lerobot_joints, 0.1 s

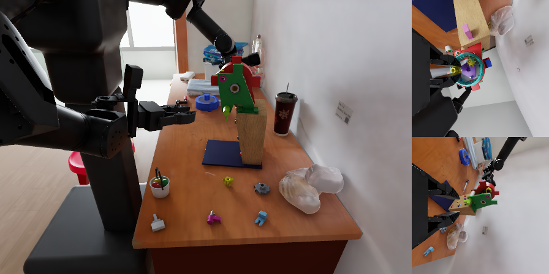R joints 143 -103 -70 -131 -27 -29 -47, 282 -136 251, 84 50 -21, 52 -86 1, 35. L joints 97 137 59 -66 112 30 -79, 429 108 279, -17 -98 2, -33 8 94, 17. Camera 307 -780 552, 3 86 -51, 100 -4 -1
{"right_j1.pos": 143.2, "right_j2.pos": -102.8, "right_j3.pos": -69.7, "right_j4.pos": -130.9, "right_j5.pos": -26.7, "right_j6.pos": -28.6, "right_j7.pos": -46.7, "right_grip.pos": 37, "left_j1.pos": 96.6, "left_j2.pos": 137.4, "left_j3.pos": 58.6, "left_j4.pos": -66.1, "left_j5.pos": 112.5, "left_j6.pos": 29.8, "left_j7.pos": -78.6, "left_grip.pos": 18}

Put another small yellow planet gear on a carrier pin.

{"right_j1.pos": 143.2, "right_j2.pos": -102.8, "right_j3.pos": -69.7, "right_j4.pos": -130.9, "right_j5.pos": -26.7, "right_j6.pos": -28.6, "right_j7.pos": -46.7, "right_grip.pos": 37, "left_j1.pos": 96.2, "left_j2.pos": 139.2, "left_j3.pos": 58.0, "left_j4.pos": -63.8, "left_j5.pos": 114.5, "left_j6.pos": 35.6, "left_j7.pos": -79.0, "left_grip.pos": 11}
